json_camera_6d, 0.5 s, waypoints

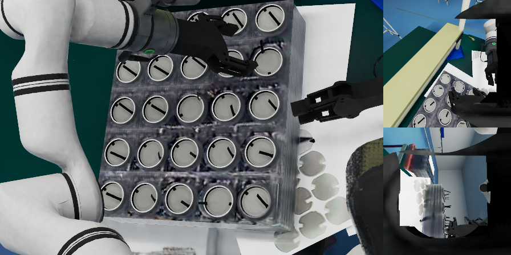R 155 -22 813, -91 25 33, -39 -28 -88, 30. L 66 -114 849, 73 3 68, 36 83 -43, 61. Camera 902, -40 -28 -87
{"right": {"position": [0.155, -0.022, 0.813], "rotation": [0.130, 0.927, -0.352, -0.395, -0.278, -0.876], "gripper": 0.030}, "left": {"position": [0.066, -0.114, 0.849], "rotation": [0.581, -0.563, -0.589, 0.365, 0.826, -0.430], "gripper": 0.061}}

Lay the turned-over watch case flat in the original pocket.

{"done": true}
